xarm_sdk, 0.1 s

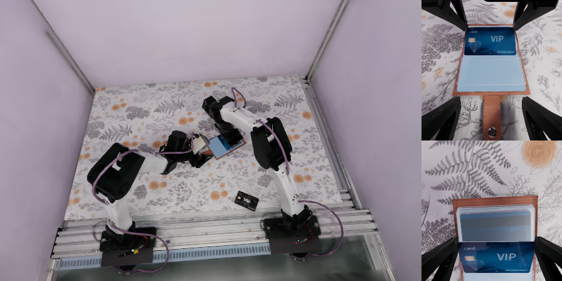R 396 -120 38, 12 -27 -96, -90 -44 1, 84. L 336 -3 29, 37 -74 -56, -89 -46 1, 70. Camera -119 -12 912, 50 -1 -87, -7 -100 -2
right.set_servo_cartesian([396.3, -119.8, 37.7, 179.1, -17.2, -63.6])
right.set_gripper_position(766)
left.set_servo_cartesian([335.8, -3.1, 29.1, 178.7, -56.1, -61.8])
left.set_gripper_position(640)

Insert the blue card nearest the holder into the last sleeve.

right.set_servo_cartesian([395.2, -120.2, 32.8, 178.8, -17.2, -63.4])
right.set_gripper_position(636)
left.set_servo_cartesian([335.9, -3.2, 29.3, 178.7, -56.1, -61.8])
left.set_gripper_position(637)
